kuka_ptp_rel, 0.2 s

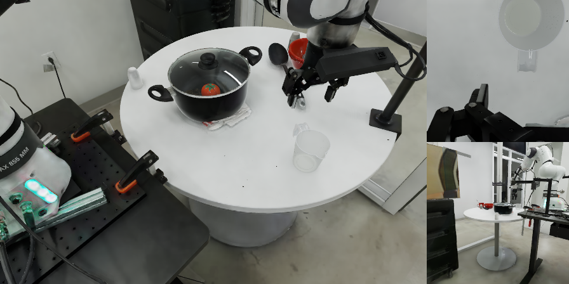R joints -33 35 6 -110 -7 145 -78, 558 -283 149, -1 0 -100, -83 56 0, 88. Camera 59 -467 582, 45 47 -76, 69 -72 -4

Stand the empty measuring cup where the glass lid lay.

PTP_REL {A1 -0.06, A2 0.03, A3 0.03, A4 0.02, A5 -0.09, A6 0.03, A7 0.04}
GRIP(87.6)
